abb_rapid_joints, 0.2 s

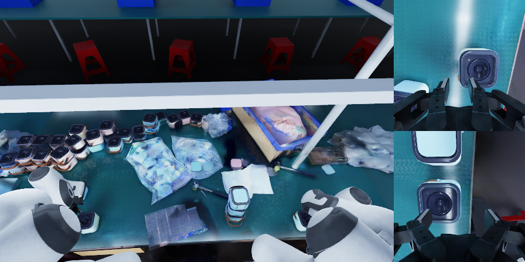R joints -40 -16 -18 -167 -10 151 -4, 190 -579 123, 0 0 -100, -100 0 0, 80. L joints 16 -9 24 -155 7 147 73, 313 555 142, 0 0 -100, -99 -11 0, 30. Camera -61 11 1114, 65 -4 -76, -5 -100 1
T_ROB_R: MoveAbsJ [-40.2,-16.1,-18.1,-167.1,-10.2,151.3,-3.7], vmax, fine, tool0;
T_ROB_R: g_MoveTo 79.7;
T_ROB_L: MoveAbsJ [15.9,-8.7,24.4,-154.9,6.8,146.8,72.9], vmax, fine, tool0;
T_ROB_L: g_MoveTo 29.9;

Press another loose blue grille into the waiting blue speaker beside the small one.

T_ROB_R: MoveAbsJ [-39.5,-14.6,-17.8,-166.1,-9.7,151.6,-3.2], vmax, fine, tool0;
T_ROB_R: g_MoveTo 79.5;
T_ROB_L: g_MoveTo 30.0;
